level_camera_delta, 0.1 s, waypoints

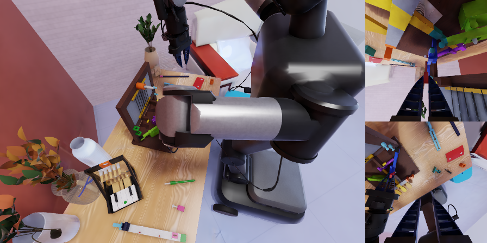R 3 462 664, 14 99 1, 71 -11 70, 26. L -103 658 558, -31 69 65, -91 0 -42, 10. Camera 796, -1 83 56, 100 1 0

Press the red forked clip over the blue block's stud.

R500500500500501500501 L499499500500502501490
